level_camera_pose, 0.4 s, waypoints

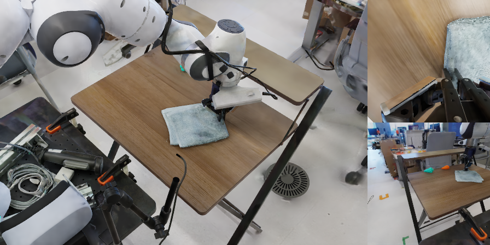R 114 909 848, 0 100 1, -97 0 -24, 9. Camera 930, 0 74 67, 100 1 0
R528727462500600501403500476009

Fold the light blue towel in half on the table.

R518702460512599503403512479000
